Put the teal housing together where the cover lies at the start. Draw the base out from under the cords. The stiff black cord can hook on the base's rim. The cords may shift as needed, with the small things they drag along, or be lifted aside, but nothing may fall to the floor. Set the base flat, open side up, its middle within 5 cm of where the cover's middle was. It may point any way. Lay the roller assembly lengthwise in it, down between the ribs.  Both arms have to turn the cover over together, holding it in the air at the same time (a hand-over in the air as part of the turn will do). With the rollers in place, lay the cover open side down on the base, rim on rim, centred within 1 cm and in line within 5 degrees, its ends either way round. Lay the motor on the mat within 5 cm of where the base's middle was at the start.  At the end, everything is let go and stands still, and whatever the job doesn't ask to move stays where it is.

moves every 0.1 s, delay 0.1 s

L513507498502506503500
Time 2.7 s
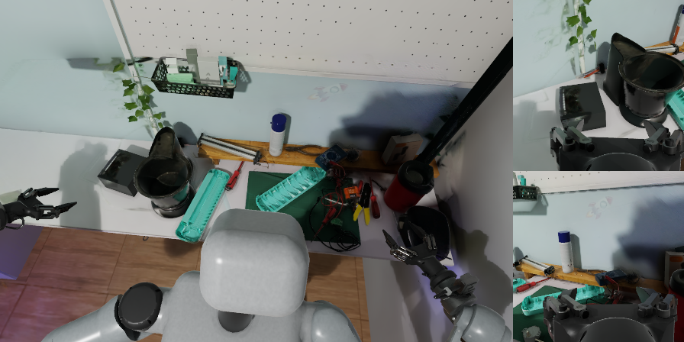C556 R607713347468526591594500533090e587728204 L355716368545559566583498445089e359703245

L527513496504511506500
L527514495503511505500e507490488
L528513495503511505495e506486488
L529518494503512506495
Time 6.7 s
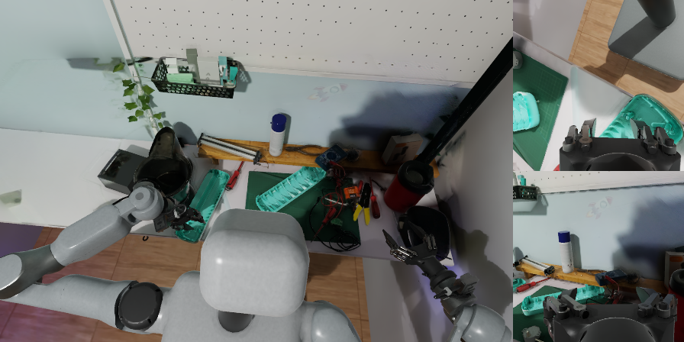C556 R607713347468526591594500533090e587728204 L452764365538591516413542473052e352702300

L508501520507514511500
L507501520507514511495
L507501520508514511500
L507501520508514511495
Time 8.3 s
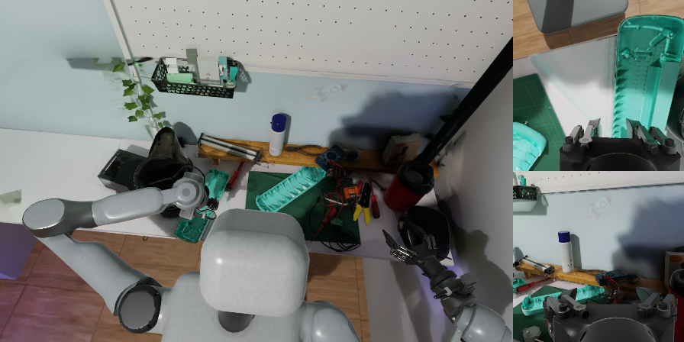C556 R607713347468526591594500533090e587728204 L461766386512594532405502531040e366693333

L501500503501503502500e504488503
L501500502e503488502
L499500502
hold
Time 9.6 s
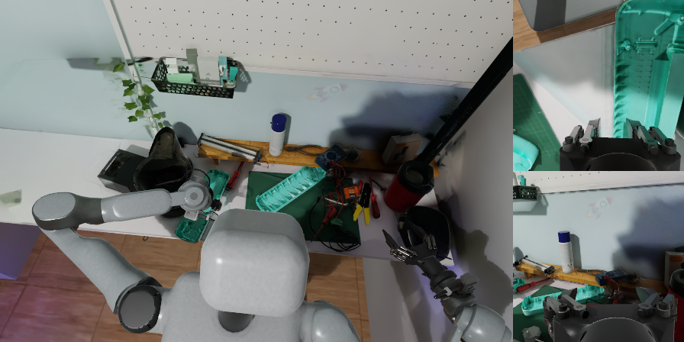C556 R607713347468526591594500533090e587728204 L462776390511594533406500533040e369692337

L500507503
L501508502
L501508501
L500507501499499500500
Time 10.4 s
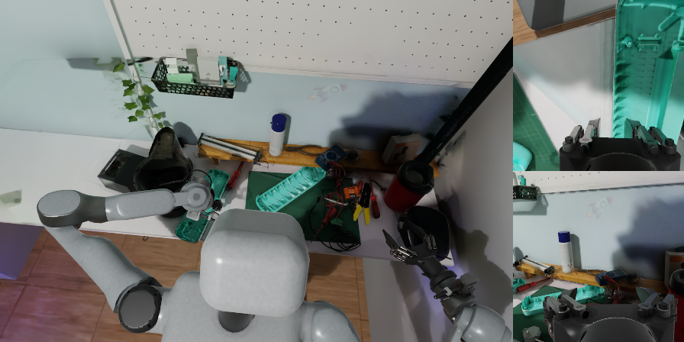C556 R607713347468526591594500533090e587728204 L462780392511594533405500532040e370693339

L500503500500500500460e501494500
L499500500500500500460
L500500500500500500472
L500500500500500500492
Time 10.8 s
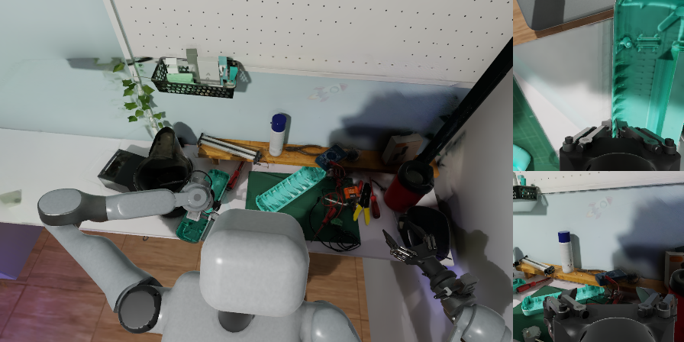C556 R607713347468526591594500533090e587728204 L462781392511594533405500532007e371692339

L500501499500500500493
L500501499500500500493
L500501499500500500493
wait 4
R491495507503498498500 L500485499
R481490515506497497500 L500470499
R483493512504497498500e504485497 L501472504
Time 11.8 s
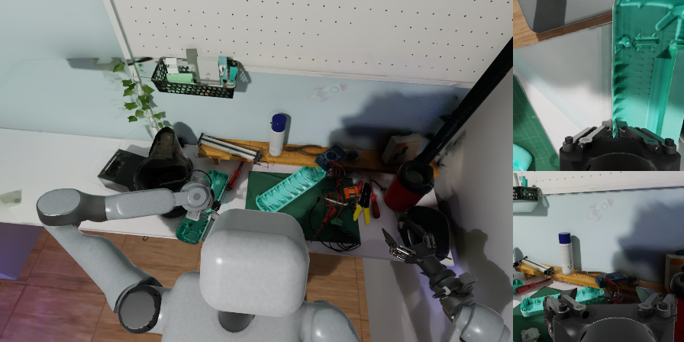C556 R605712349468525591594498534090e588728205 L462778391511594532405500532004e370691339

R482493512504496498500e505479496 L505472507501500496500
R482495514504497497500 L508468505499499494500
R482495512503497498500 L506469509501498495500
R482493511504497498495e507493503 L509470509500498493498
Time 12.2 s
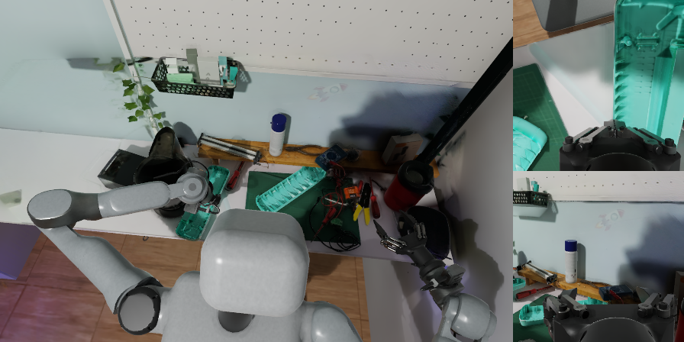C556 R599709354465520591592492537090e590724205 L464768391516594530405506531002e369687336

R482491513505497497495e509493504 L514468508498498489498
R481495512504496498500 L514466511499497489498e498489493
R482494513504496498500 L513467511498497489498e498489494
R481492514505497497500 L516466510497497488498
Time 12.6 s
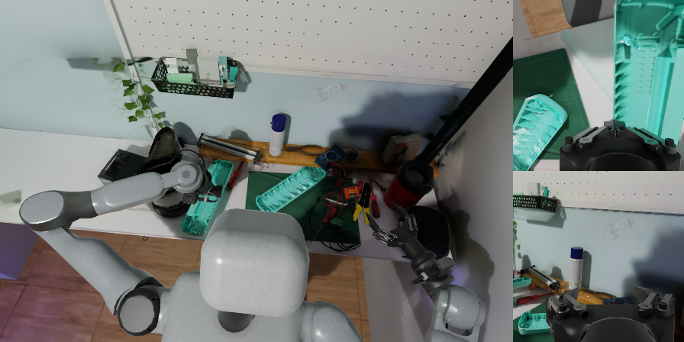C556 R593705359462515591591486540086e593723207 L470757392528592526406521527002e368684334

R481492513505497497500 L514467511498497489498
R481492512505496498500 L514467510499497488498
R481492514505496497500 L516465509498497487498
R482493513504497497500 L515467509498497488498
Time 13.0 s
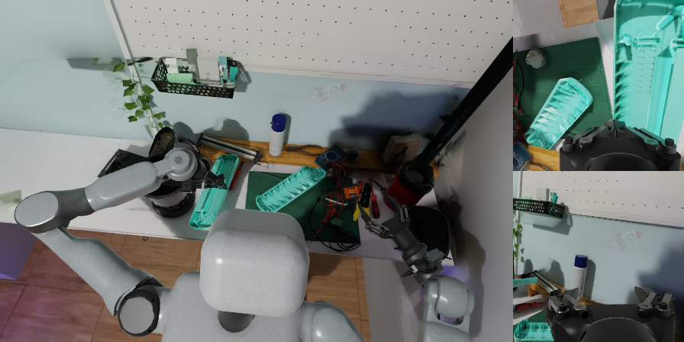C556 R587702364459510591588480542086e597725210 L477746394542588522410538522002e368683333

R481493512504497498500 L515466510498497488498
R481492512506496498500 L517465509498497487498
R482493511505496497500 L515467510499497489498
R482494511505497497495 L515467509498497488498
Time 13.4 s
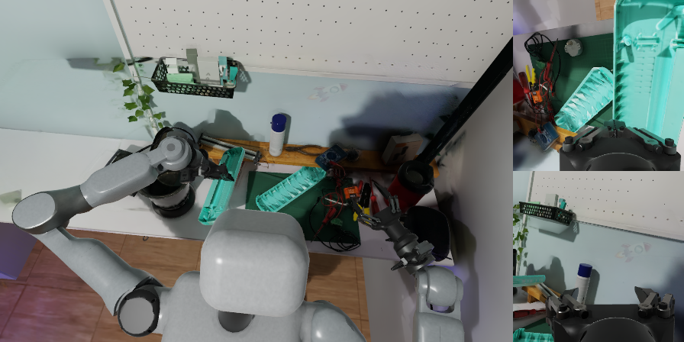C556 R580699370456506589586474544086e602725215 L484734396556581519417554516002e367682332

R480492512506497498495 L517464508497497486498
R482495510505497499500 L514469508498497488498
R481495510505497498500 L514470508498496488498
R480494511506498497500 L516467507497496485498
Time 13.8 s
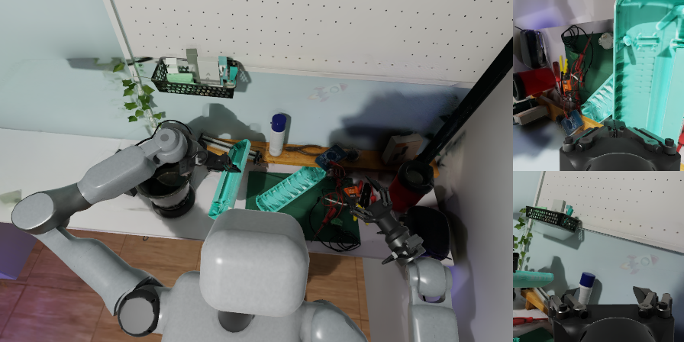C556 R574696374453500588584468544081e606725219 L490722398568571517427568509002e367682332

R483495508505498498500 L512473506498497489498
R482496507506497499500 L511473507497497488498
R480495510508497498500 L516467506496496484498
R484498507505498499500 L510476506498497490498
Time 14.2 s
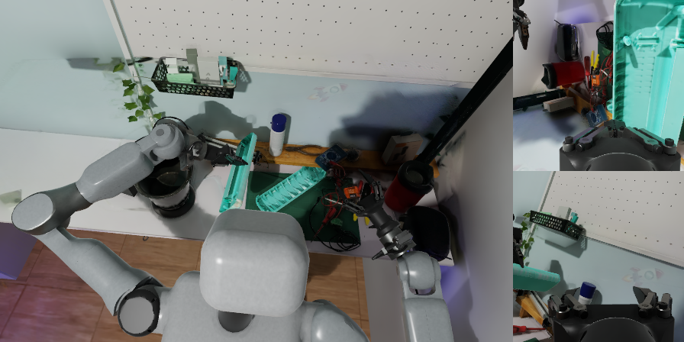C556 R568694378451494587581461543081e610725223 L497712399580558517441581501002e367683332

R483497506505498499495 L508477505498497489498
R481495508508498499495 L513470505497496484498e498511501
R476496508509497499495 L514468505496495482498e497513500
R476498507509497499500 L515469503495496482498
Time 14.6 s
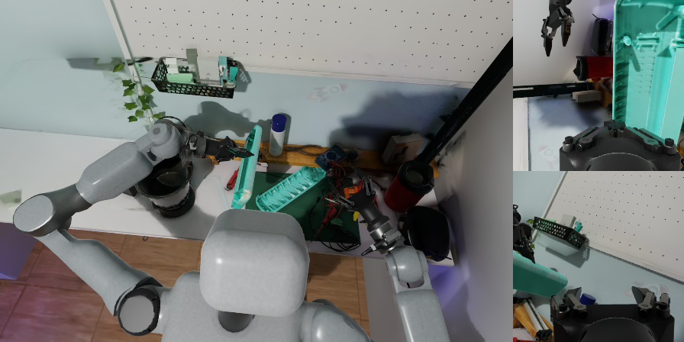C556 R562691382449486585580455540077e613724228 L502701401589543518458590493002e366686332

R476498506509498499500 L513471502495496482498
R476499506509498499500 L511473503496495482498
R476500504509498500500 L510475502496495483498
R477501503510498500500 L511476500496496483498
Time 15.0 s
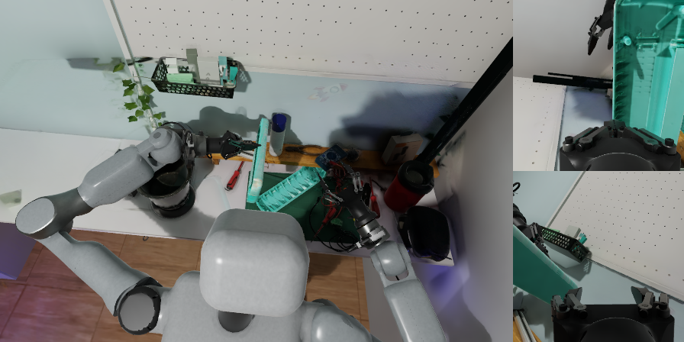C556 R554690384448475581578448534076e618722234 L507691403595521522483597482002e366690332

R477502502510498500495 L509477500496496482498
R478502503510498500495 L508480500495496482498
R479502503510498500495 L507481500495495482498
R478503503510499500500 L508480499496495482498
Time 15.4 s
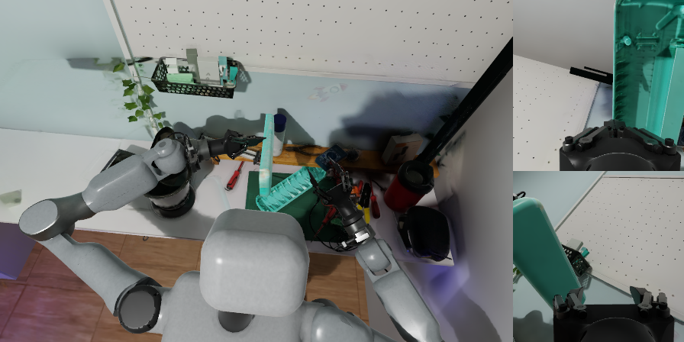C556 R547689386447462576578443526072e623718244 L510682404596498528510596474002e365694332

R477503503509499500500 L508481497496496483498
R476503503509498500500 L509481498496496482498
R484503502505498499500 L507488497498498489498
R485504502505498499500 L506491496498499492498
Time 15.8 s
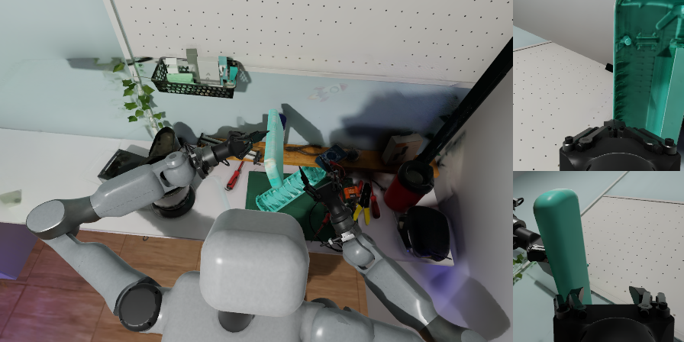C556 R540689387447452570578440518070e629711258 L513676404591478536534589469002e366698334

R488500501507499500500 L504485499498497489498
R483504502505498499500 L506486498498498489498
R488503501503498499500 L505491497499500494498
R493504500 L503491498499499495498
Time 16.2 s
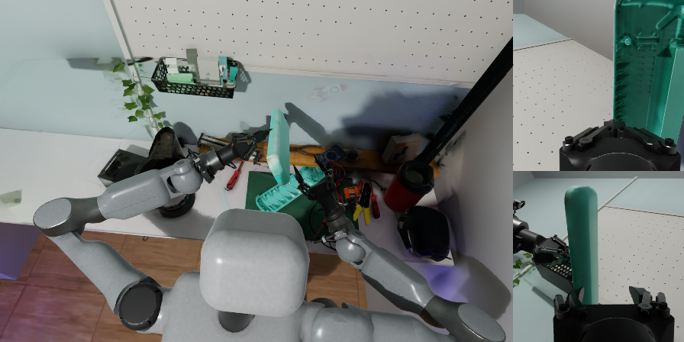C556 R536688387446446565578439513070e631704269 L514673404586469540546582466002e368700337

R498503501 L503490499499498494498
L504491497499499494498
L503491498499499494498
L503490498500499494498
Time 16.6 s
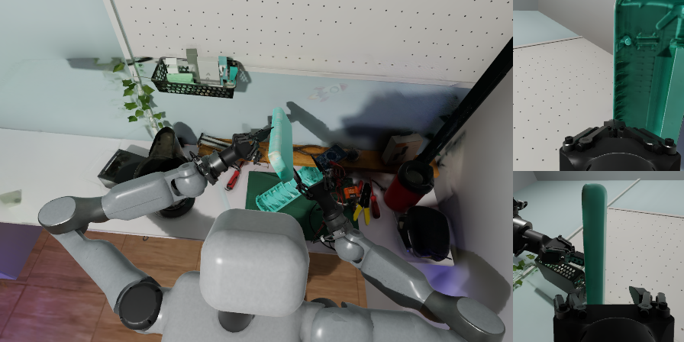C556 R535689388445446564577438514070e631702272 L515670404582463544553578465002e370701339

L504491498500500494498
L503492498500500496498
L501494498
L500494498
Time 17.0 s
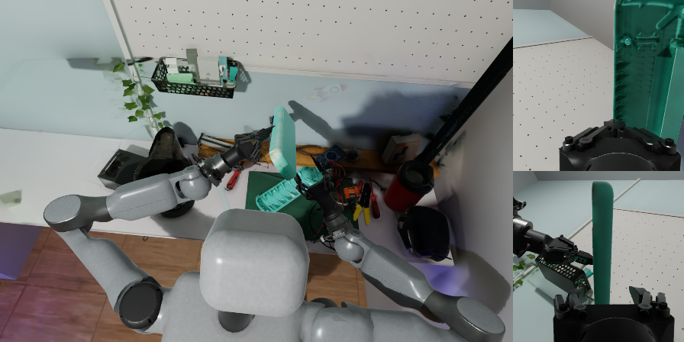C556 R535689388445446564577438514070e631702272 L516669404580459545558574465002e371702341

L500495499
L500495499
L500495499
L500496499
L501497499
L501497500
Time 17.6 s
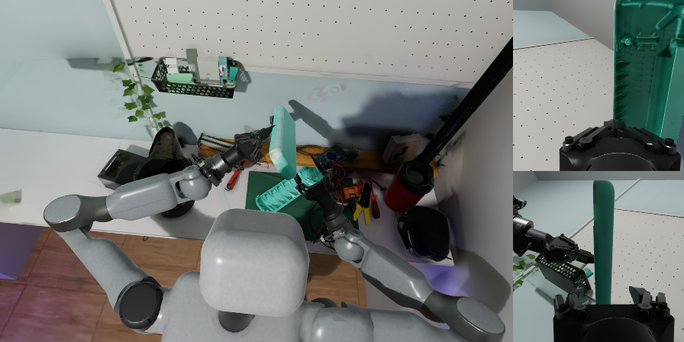C556 R535689388445446564577438514070e631702272 L516668404579459545558574465002e371702341

L500498500
hold
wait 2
R494494506500501501500
R488488513
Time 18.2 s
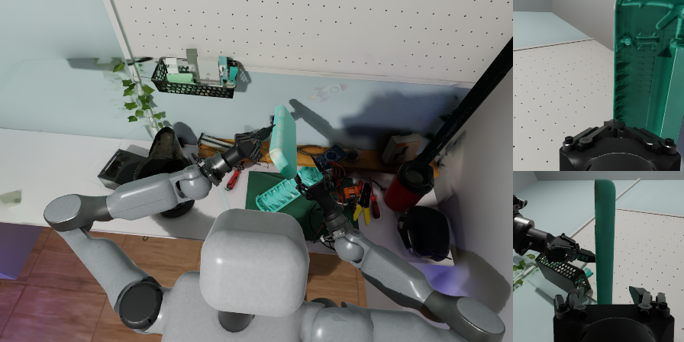C556 R535689388446446565578438513070e631701273 L516667404579458544558574465002e372702341

R480485514499499501500
R480484514499499502500
R480483514
R480484514500499501500
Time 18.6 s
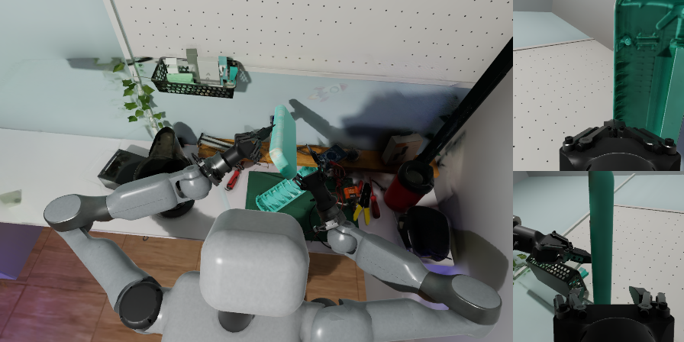C556 R530683395449445566580441513070e630694285 L516667404579458544558574465002e372702341

R487490509500500501460
R493497502500500500460
R498500500500500500460
R500499500500500500460
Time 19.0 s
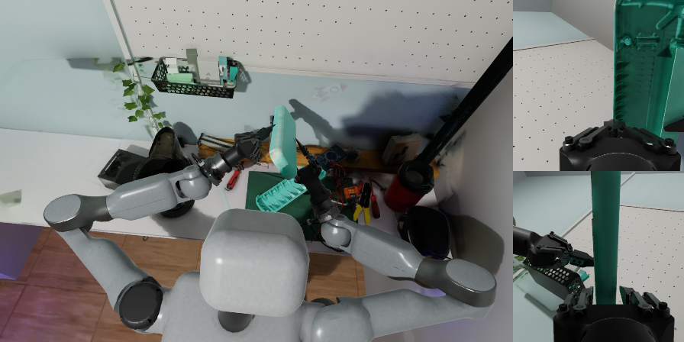C556 R526680398449445566580442513036e629689292 L516667404579458544558574465002e372702341

R500499500500500500470
R500498500500500500472
R500498500500500500471
R501499500500500500471
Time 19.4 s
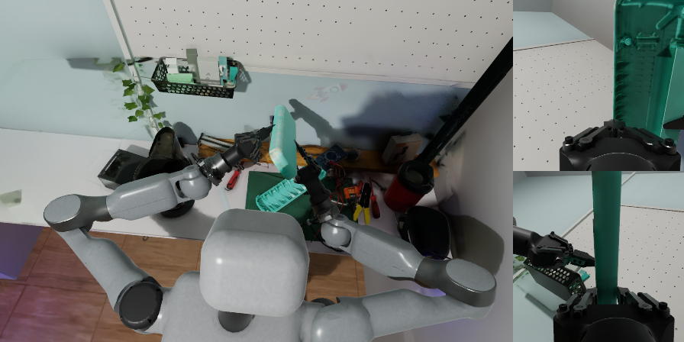C556 R526680398449445566580442514029e629689292 L516667404579458544558574465002e372702341

hold
hold
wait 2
L500501500500500500525
L500501500500500500525
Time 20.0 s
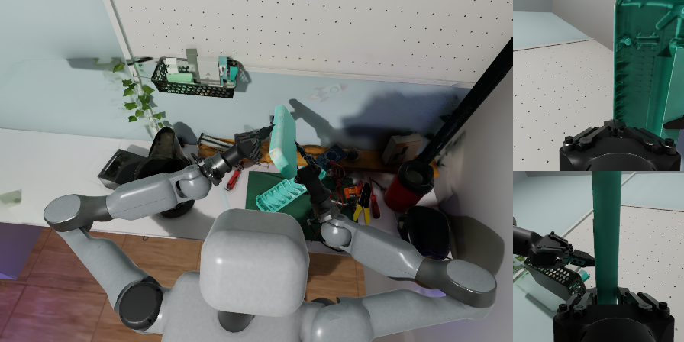C556 R526680398449445566580442514029e629689292 L516667404579458544558574465003e372702341

L500501500499500500520
L500501500499500500505
hold
hold
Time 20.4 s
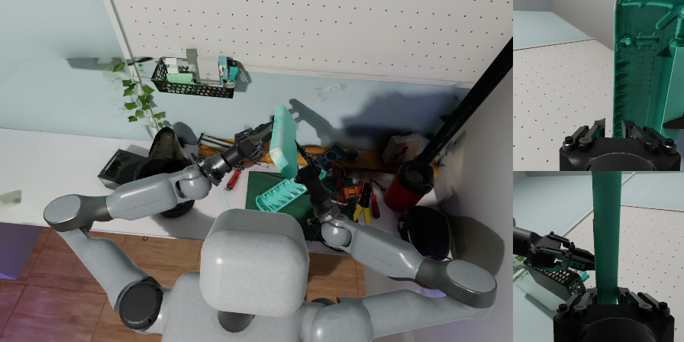C556 R526680398449445566580442514029e629690292 L516667404579459545558573465025e371702340

hold
L489507493
L477513486
L481513488
R510509494502503496490 L489517490498501505500
R520518488504505493490 L490522489497502509500
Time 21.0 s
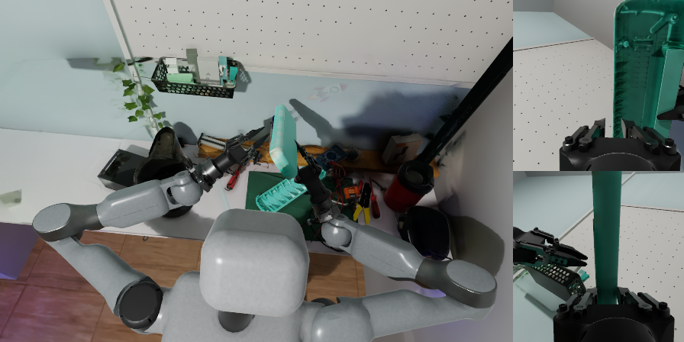C556 R526681397448445566579440513029e629690291 L509672400580460545557574465025e366703333

R519515492502505496490 L491513494498501505500
R521515492502505496490 L497515496497502508500
R522519487504505493490 L501524496495504513500
R520515492502505495490 L498515499497502509500
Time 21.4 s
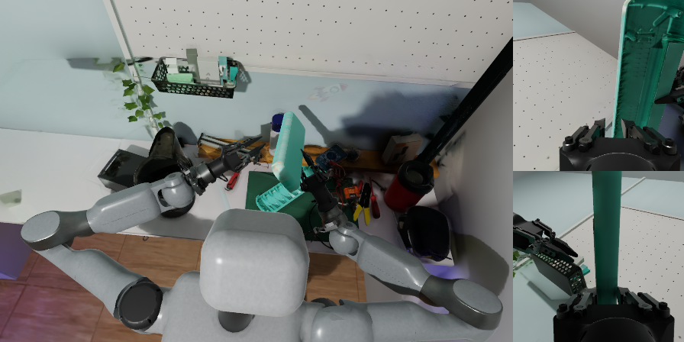C556 R533686392447447566574433505029e631697280 L507680398586473543545579460025e362702327

R522515493502506495490 L499515500497501510500
R523518487504506493490 L501524499495502515500
R520513492502505496490 L499515500497502509500
R522516493502506496490 L499515501497502509500
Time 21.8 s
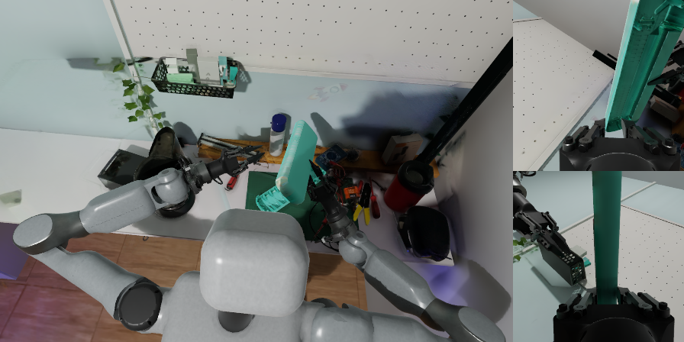C556 R540693388447449567568427498029e630706265 L507688397590490542530584454025e360700325

R523519488504506493490 L500525500495503515500
R520515493502505495490 L499514501497501510500
R521514493502506495490 L500514501497502510500
R522518487504506493490 L502525499495503515500
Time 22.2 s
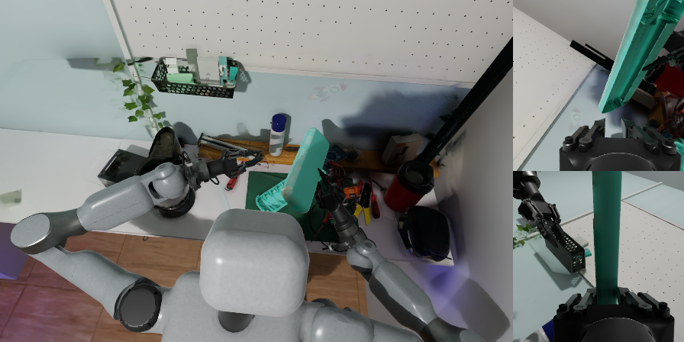C556 R547698384447450569561422491029e628712254 L507696396592507539515585450025e360698325

R520515492502505496490 L501515501497502509500
R521515492502506496490 L501515500497502509500
R522518487504506492490 L501525499495503515500
R520515492502505495490 L502515500497502510500
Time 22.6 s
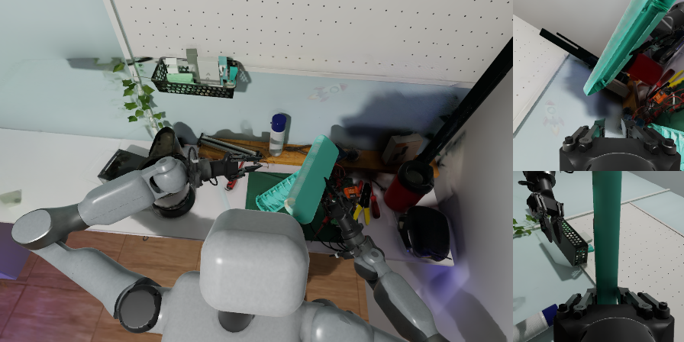C556 R553704379447452570553417483029e624716245 L507706395590526534497583445025e362695327

R522515493503506495490e494500484 L501514501497502510500
R522518487504506493490e493499482 L500525499495503515500
R517517492502505495490 L502515501497502510500
R519516492502505495490 L501516502497502510500
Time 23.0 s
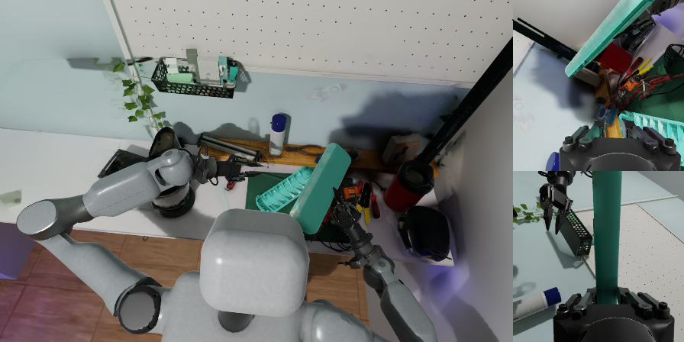C556 R561710375448453572545414476029e620718237 L508714395586543529481579441025e366691332

R522519488504506492490 L500525500495503514500
R519515492502505495490 L502515500497502510500
R509506497e502490499 L501515501497501510500
Re506486505 L500524499495503515500
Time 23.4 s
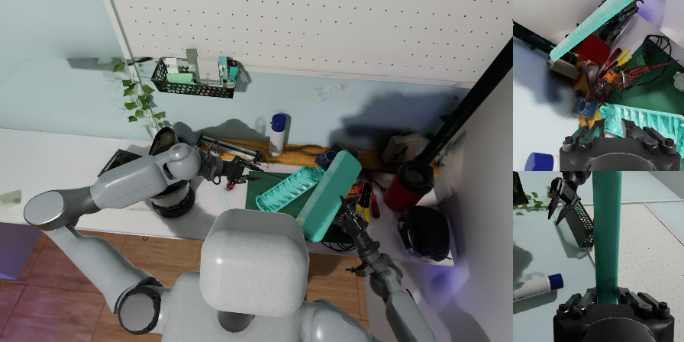C556 R568716371449454573537412470029e617719232 L508722394578557524467572438025e370687338

R498502500 L502529499494504517500
R499502501 L501528501495503517500
R499500501 L500528501495503517500
L501528500494503518500
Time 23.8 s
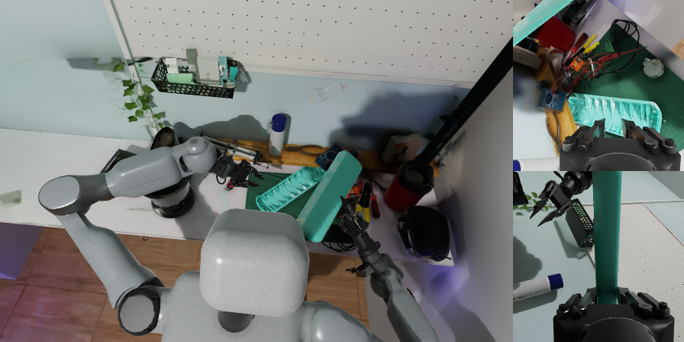C556 R568716371449454573537412471029e619716233 L508733393563576516448557436025e380681346

Re505489506 L501529501494503518500
Re505488506 L501528501495504517500
R498501500 L500529501494503517500
L500529500494503518500
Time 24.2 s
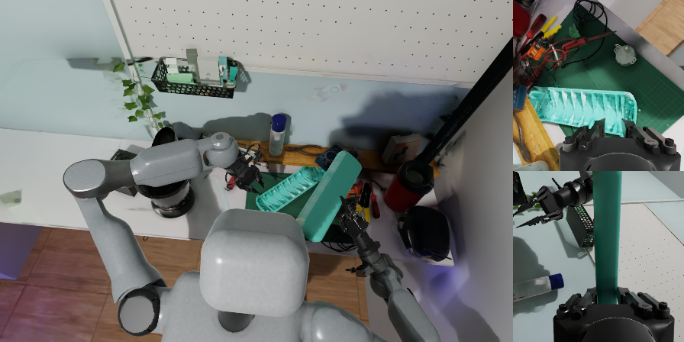C556 R567716372449455573537412471029e620714234 L508746392542591506432536436025e394674355

L501526501495503517500
L501521502496502513500
Re504490505 L500517502497501510500
Re504489506 L500511501498501506500
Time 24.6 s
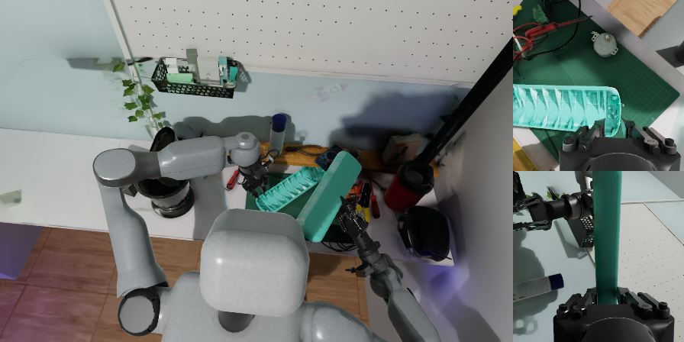C556 R568716371449454573537412471029e620713235 L508756391521598499424516437025e409671361

R499501500 L501509500498501505500
L500510501498501506500
L501511500498502506500e520490503
L501508500499501504500e517489501
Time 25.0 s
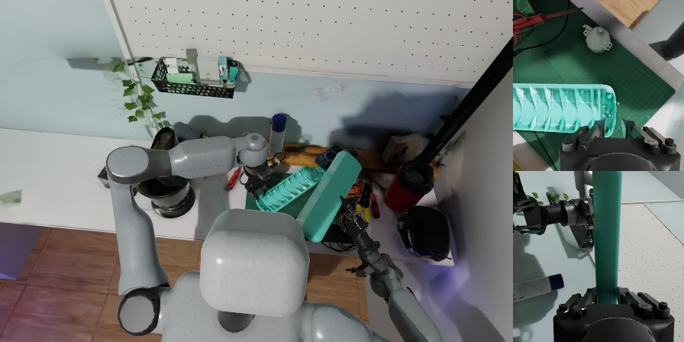C556 R567716371449455573537412471029e621711236 L508760391513599496422508438025e416670363

L500505502500500503500
Re503492505 L500505501499501503500
Re503492505 L501505500499501504500
R498502500 L501506500499501503500
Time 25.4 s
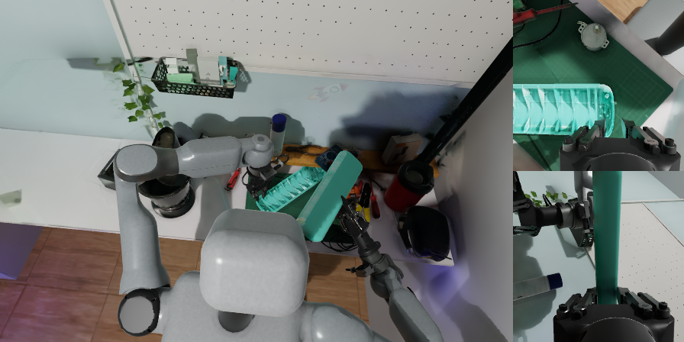C556 R568716371449454573537412470029e621710236 L507762391508600495421503439025e421668363

L501505500499500503500
L500504501e509494499
L501502500e506493498
hold
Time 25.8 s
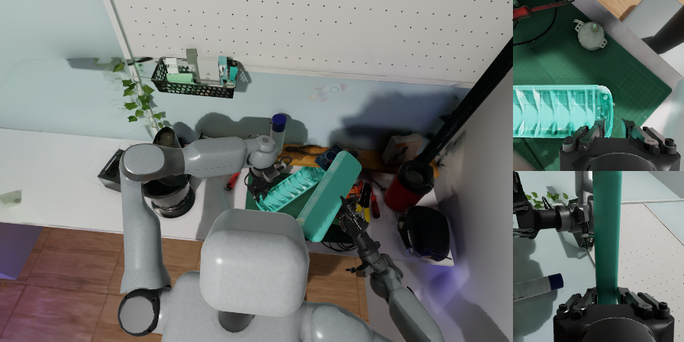C556 R568716371449455573537412471029e622710237 L507764390505600494421500439025e424667363

hold
hold
hold
L502510500
L502521500
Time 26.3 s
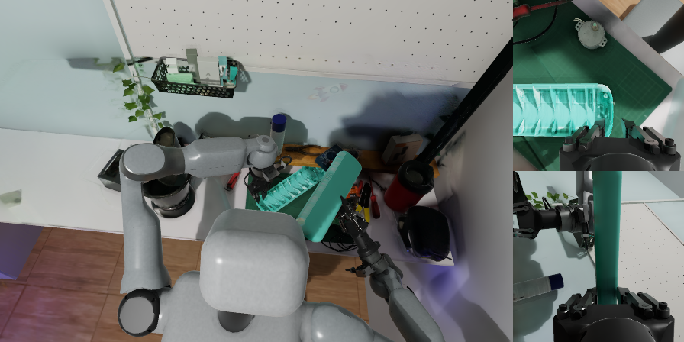C556 R568716371449455573537412471029e622709237 L508764391505600495421500439025e425667363

L500517498
L500515498499501500500
L502515499
L501518498
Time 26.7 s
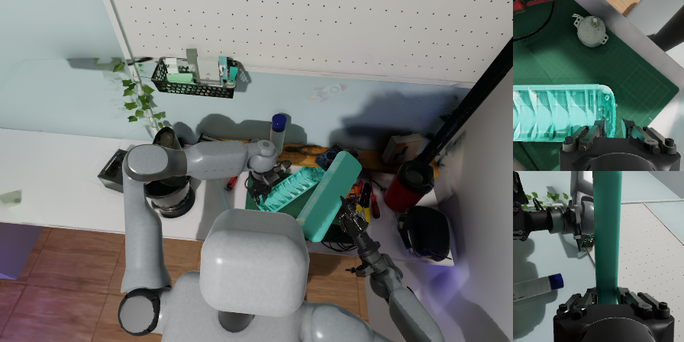C556 R568716371449455573537412471029e622709237 L508770391505600494420501440025e426669364

L500511499
L500509499
L501509499
L500510499
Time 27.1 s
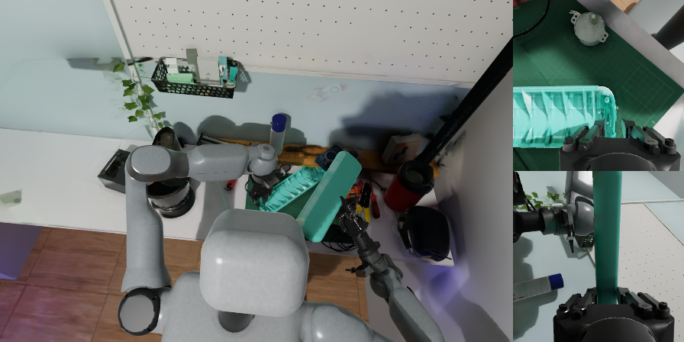C556 R568716371449455573537412471029e622709237 L508775391505600494420501440025e426671365

L500508499
L500507499
L500506499
L500506499e497509502
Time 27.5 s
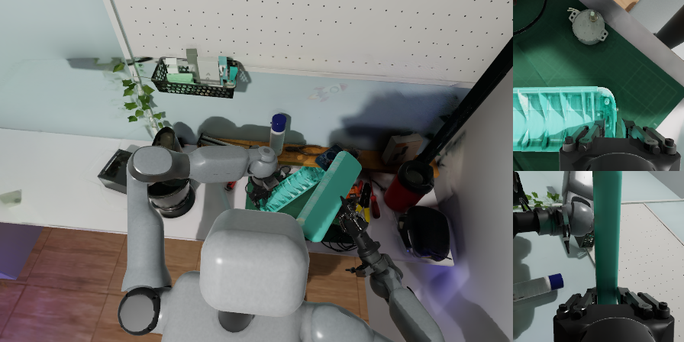C556 R568716371449455573537412471029e622709237 L508777390505600494420500440025e427673366

L500506499e497510502
L500505498
L500502500500500499474
L500501500500500499474
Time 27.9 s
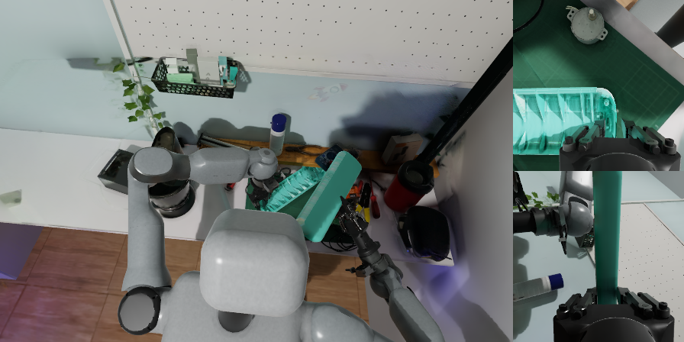C556 R568716371449455573537412471029e622709237 L509779390505600494420500440021e426675367

L500500500500500500484
hold
hold
hold
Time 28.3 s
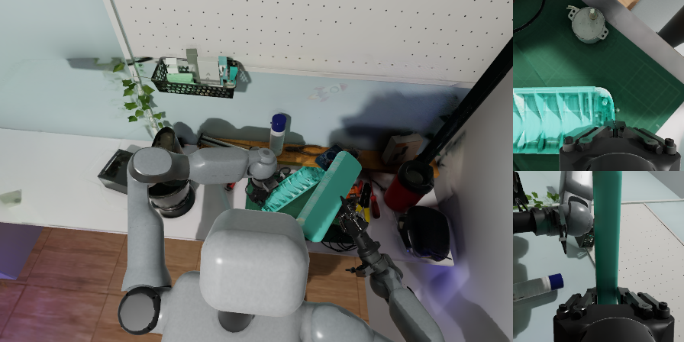C556 R568716371449455573537412471029e622709237 L509779391505600494420501440002e426675367

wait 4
L497492497497500502498
L495484494495499505498
L492483488497501504497
L488486482498503503497
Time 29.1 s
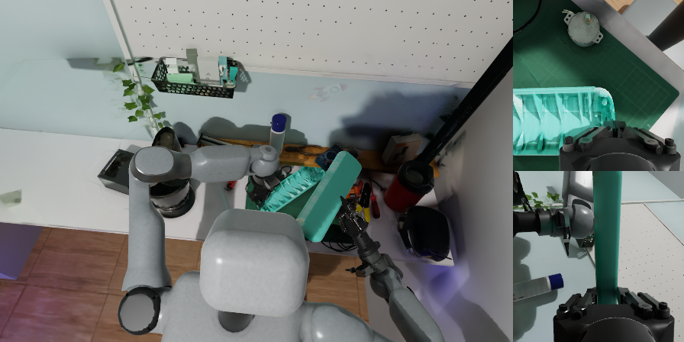C556 R568716371449455573537412471029e622709237 L507776388501600490420495440003e427674366

L484489475498505503497
L485490474498505502497
L484492472499505501497
L483495472499505501497e486482489
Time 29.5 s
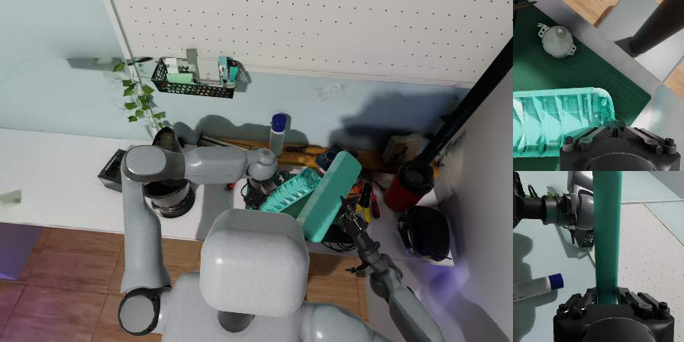C556 R568716371449455573537412471029e622709237 L501772380497599488417491445003e423669364

L484496472500505500497e487481488
L483495474500505500497
L485486477500503500498
L490477480
